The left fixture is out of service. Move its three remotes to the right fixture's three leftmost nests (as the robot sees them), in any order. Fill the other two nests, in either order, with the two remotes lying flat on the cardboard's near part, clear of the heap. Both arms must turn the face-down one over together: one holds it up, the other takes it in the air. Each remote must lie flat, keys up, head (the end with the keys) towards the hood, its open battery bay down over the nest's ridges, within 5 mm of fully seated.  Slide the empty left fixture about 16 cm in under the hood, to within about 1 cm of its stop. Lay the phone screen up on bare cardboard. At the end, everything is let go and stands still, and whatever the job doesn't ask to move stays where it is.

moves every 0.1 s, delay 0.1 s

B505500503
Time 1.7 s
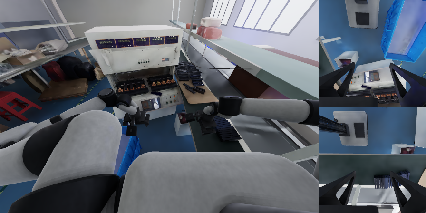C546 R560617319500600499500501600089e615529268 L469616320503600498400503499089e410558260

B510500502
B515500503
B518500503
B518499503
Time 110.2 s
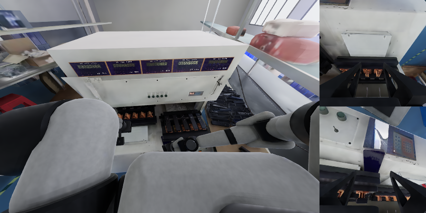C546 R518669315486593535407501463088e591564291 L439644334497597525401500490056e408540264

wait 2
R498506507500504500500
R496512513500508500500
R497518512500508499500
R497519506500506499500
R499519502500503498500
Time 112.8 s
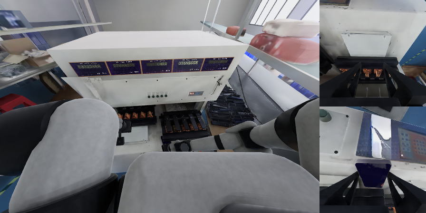C546 R515683318489592537404499473072e585575289 L439644334497597525401500490056e408540264

R506500460
R506500457
R504493463
R504488468499502499490
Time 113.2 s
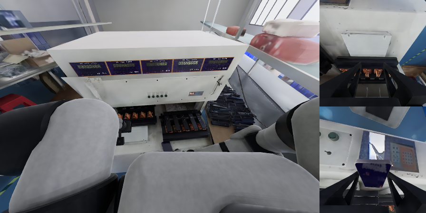C546 R517683301489592536404500472072e589574285 L439644334497597525401500490056e408540264

R505476480500505500490
R508466489500506500490
R521462508500507500490
R533465522500509500490
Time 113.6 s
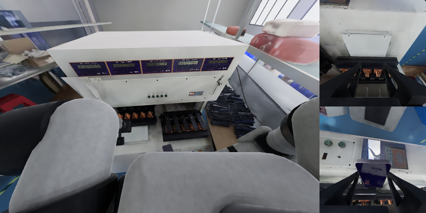C546 R518673295490593536403498477072e595570282 L439644334497597525401500490056e408540264

R546466534500511500490
R546463536499510501490
R548462536499510501490
R549463534499510501490
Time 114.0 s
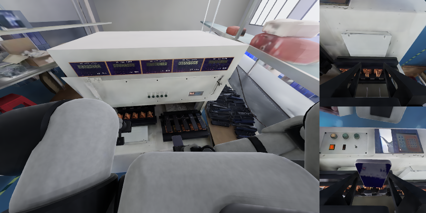C546 R537658310494593537400497492072e606551279 L439644334497597525401500490056e408540264

R555470526499511501490
R560475521499511501490
R566484511498511500490
R568490505499510501490
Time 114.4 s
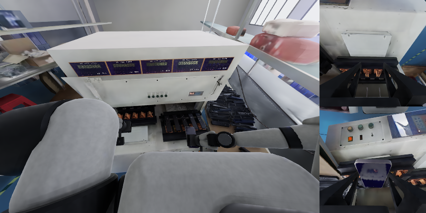C546 R560648319497593537400494506072e612535271 L439644334497597525401500490056e408540264

R571498499499510501490
R572501495498510500490
R569502495498510500490
R567503496499510501490
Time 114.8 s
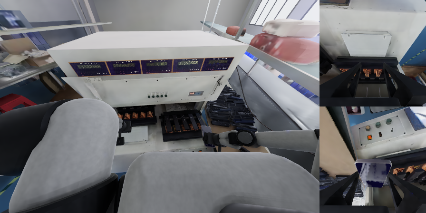C546 R584648319500593537402493517072e615528264 L439644334497597525401500490056e408540264

R567509498499509501490
R566515497498509501490
R557522501498508502490
R548526505499506502490
